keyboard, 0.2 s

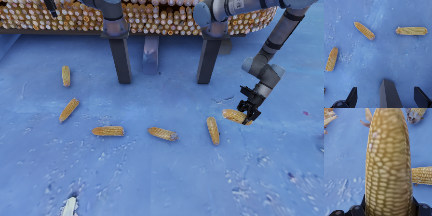R 438 843 569, -46 76 -46, -23 40 89, 62. L -523 448 933, 0 100 0, -35 0 93, 88. Camera 1047, 1 79 61, 100 -1 0

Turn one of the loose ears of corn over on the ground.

R> a5 r1 s3 k1 e1 x40
